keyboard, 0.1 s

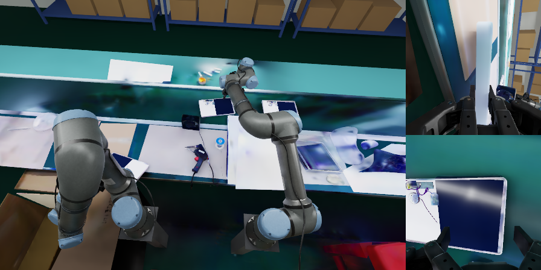R 212 1017 1024, -23 97 -3, 96 23 14, 88. L -486 1015 448, 35 40 85, 13 -91 38, 18. Camera 1079, 2 82 57, 100 -2 0

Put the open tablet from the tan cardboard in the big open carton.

L> r7 s1 x18
